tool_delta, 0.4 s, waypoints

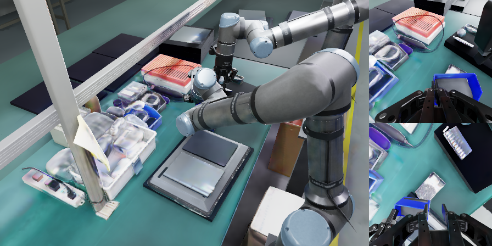R 159 738 1098, -6 99 -10, 97 8 23, 36. L 50 769 1032, -6 79 61, 100 1 9, 4. Camera 936, 0 66 76, 100 1 0

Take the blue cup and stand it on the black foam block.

R460477491493491518501 L500500500500500500497
